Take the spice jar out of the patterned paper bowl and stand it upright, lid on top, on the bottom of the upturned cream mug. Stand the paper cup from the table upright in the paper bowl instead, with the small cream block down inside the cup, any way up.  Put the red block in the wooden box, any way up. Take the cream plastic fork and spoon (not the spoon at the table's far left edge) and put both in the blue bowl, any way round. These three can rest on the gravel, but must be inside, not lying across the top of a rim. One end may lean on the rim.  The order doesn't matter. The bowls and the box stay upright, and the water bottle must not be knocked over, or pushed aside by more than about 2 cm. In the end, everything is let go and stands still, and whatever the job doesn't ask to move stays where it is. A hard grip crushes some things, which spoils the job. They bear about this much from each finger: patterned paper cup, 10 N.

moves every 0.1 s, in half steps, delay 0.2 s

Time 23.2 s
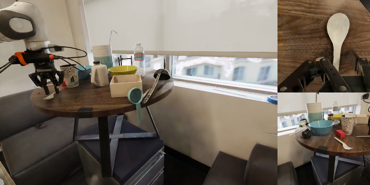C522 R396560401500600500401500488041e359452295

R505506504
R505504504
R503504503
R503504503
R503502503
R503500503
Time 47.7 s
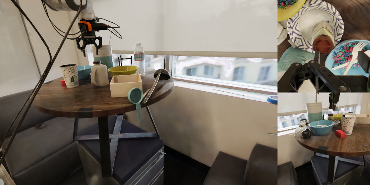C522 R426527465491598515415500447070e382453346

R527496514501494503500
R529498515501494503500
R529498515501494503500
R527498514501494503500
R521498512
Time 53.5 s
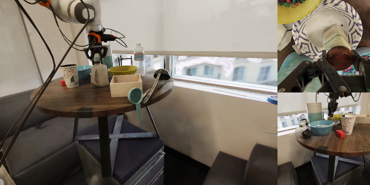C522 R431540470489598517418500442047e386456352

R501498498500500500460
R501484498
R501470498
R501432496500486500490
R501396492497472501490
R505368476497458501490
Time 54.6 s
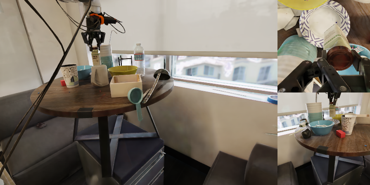C522 R433518464485598513437501422047e386455350

R531464400497460503490
R518478422497470503490
R516488423499472502490
R511494423499474502490
R510498421497474501490
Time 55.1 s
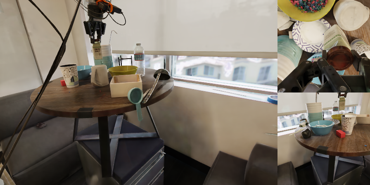C522 R440509449483598509459501409047e386453344

R508498426497478503490
R503508441497484501490
R499516457497490501490
R495522466497492501490
R496520475
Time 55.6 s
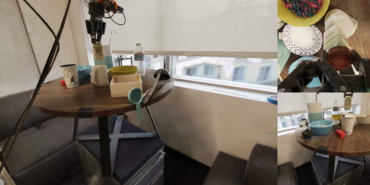C522 R444509439481598506471501404047e385452340

R499516480
R501514485
R502514488
R502512488
R504510489
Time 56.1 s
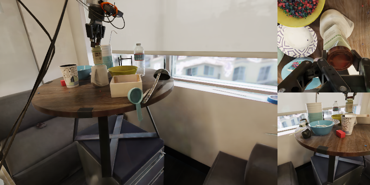C522 R443513437480598504474499403047e384451339

R503506491
R503502491
R503500491
R503500491
R503500491
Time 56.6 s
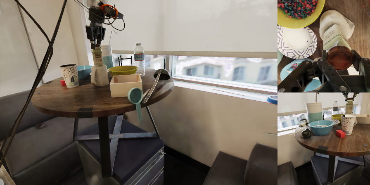C522 R443515436480598504474499403047e384451339

R503500491
R501500492
R500500494
hold
hold
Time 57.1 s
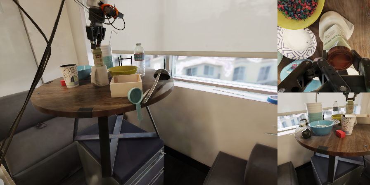C522 R444515435480598505474500403047e383451338

hold
hold
hold
hold
hold
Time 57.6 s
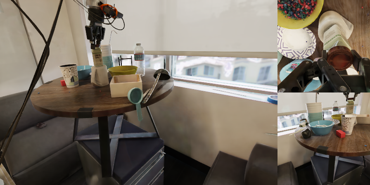C522 R443515435480598505474500403047e383451337

hold
R502500501500500500524
R502500501500500500524
R502500501500500500524
R502500501500500500516
R502500501500500500507
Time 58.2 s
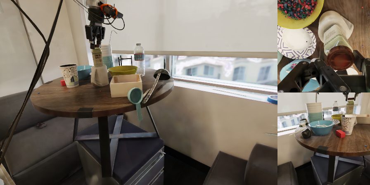C522 R443515435480598505474500403059e383451337

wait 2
R500484500500498496500
R500468500498496493500
R496446499495490479500
R489430496491486467500
R469434493488482457518
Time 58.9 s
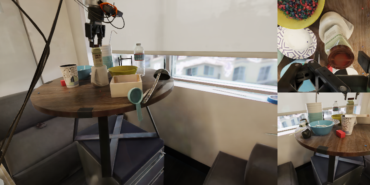C522 R444513435483598505475501403071e382450337

R452444491488482453518
R438468490488484451515
R431492485491484450505
R422520482495486449500
R417538476497486450500
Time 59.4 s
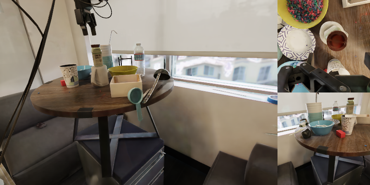C522 R438502436511599499489500401089e374449332

R435536474499492463500
R436540470500492466500
R440542471502492465500
R445542475504492467500
R434544476505492463500
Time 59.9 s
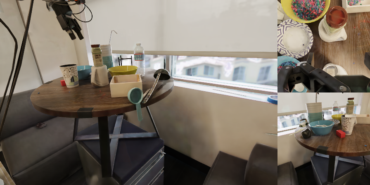C522 R424506435537593499500499400089e363447321

R430544476506490462500
R436538478506492466500
R434540478507490464500
R433540479508490462500
R440534482508490467500
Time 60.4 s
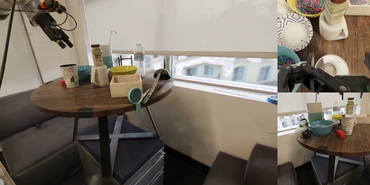C522 R411515433557582503508498400089e355448313

R436536483511490466500
R433534484511490464500
R440530484513490466500
R444526485513490471500
R453520489513492475500
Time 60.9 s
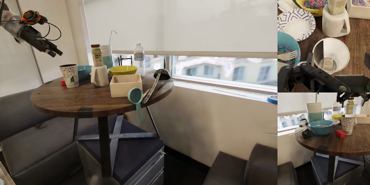C522 R398523431574567510517497401089e349450308

R460514492513494477500
R466510494511496481500
R472506496510496485500
R480502497510498489500
R484498496510500491500
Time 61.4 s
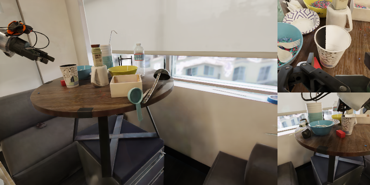C522 R389528430582554518523497403089e346452305

R486496497510500491500
R484496496510500491500
R482496496510500491500
R484496496508500490500
R489494496507502492500
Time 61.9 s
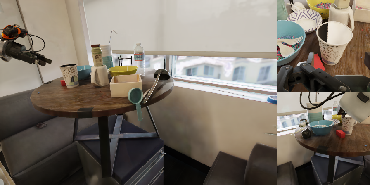C522 R386530429584550521526497403089e344452305

R495490496508504495500
R499488497508504496500
R501488498508506496500
R501488498505506498500
R501488496505506498500
